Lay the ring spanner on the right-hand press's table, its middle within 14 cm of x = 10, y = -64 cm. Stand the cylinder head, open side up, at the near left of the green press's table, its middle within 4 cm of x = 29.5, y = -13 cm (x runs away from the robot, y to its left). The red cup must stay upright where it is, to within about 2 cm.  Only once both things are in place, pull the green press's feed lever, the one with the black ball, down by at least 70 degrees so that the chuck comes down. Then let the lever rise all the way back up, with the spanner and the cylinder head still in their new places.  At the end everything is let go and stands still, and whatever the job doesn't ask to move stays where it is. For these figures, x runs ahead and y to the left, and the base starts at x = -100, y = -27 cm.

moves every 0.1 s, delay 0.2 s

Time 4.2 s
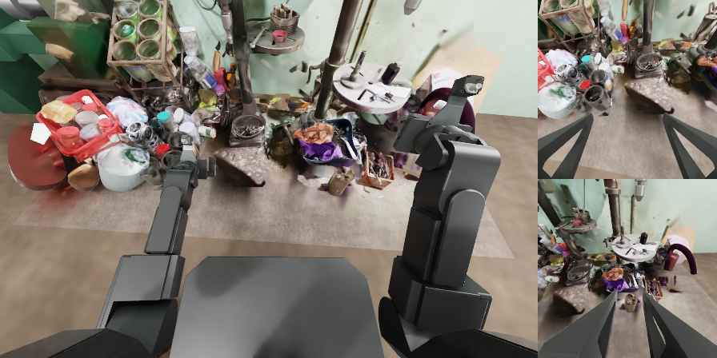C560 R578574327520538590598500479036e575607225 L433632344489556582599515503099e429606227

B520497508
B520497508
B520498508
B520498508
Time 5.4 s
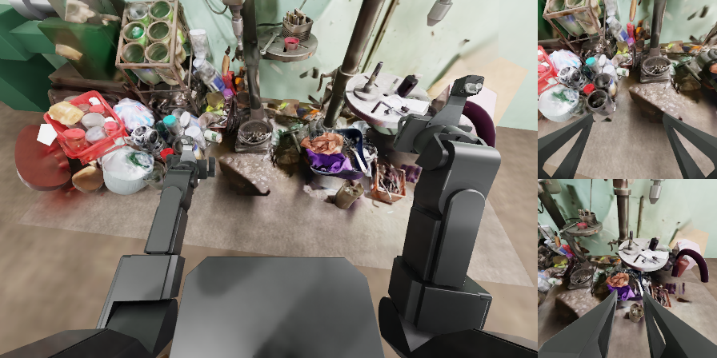C560 R580573333519538591598500480036e578607230 L435632348489556582599515504099e432606231

B520499508
B521499508
B521499508
B521499508
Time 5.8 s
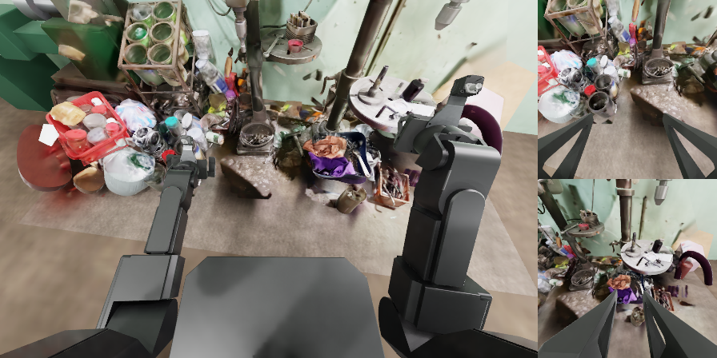C560 R581574332519538590598500479036e579607229 L436632348489556582599515503099e432606231

B520499508
B520499508
B520499508
B520500508
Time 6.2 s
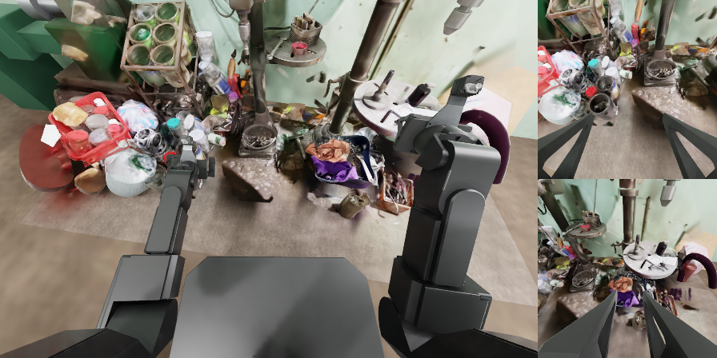C559 R581577338519538590598500479036e578610236 L436636354489556582599515503099e432610237

B520500508
B520500507
B520499508
B520499508
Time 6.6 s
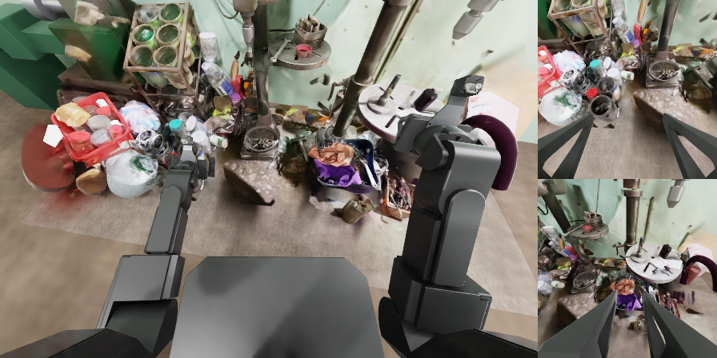C560 R580573332520538590598500479036e577606230 L436631349490556583599515503099e431605232

B521499508
B521499508
B521499508
B521499508
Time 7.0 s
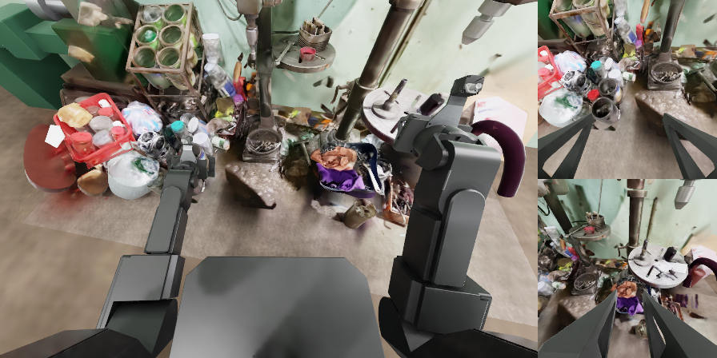C560 R579573334520538590598500479036e576607231 L434632350489556582599515503099e430606233

B520499508
B520500508
B520500508
B520500508
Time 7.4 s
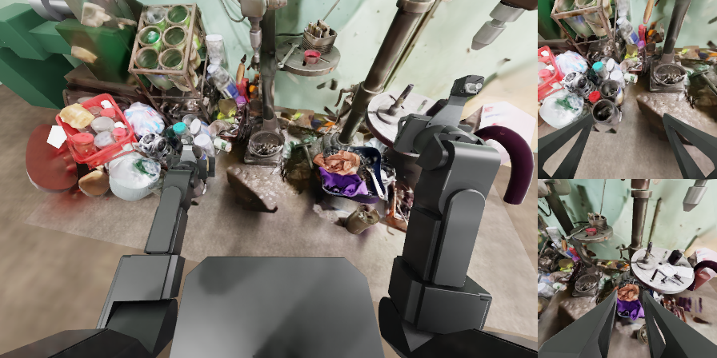C560 R580576332519538590598500480036e578609230 L435634348489556582599515504099e432608231

B520499508
B520499507
B520499508
B521499508
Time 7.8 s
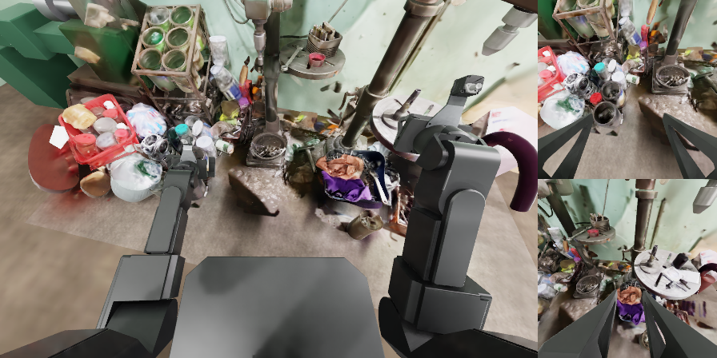C560 R579572335519538590598500479036e576606233 L434631351489556582599515503099e430605234

B521499508
B521499508
B521499508
B520500508
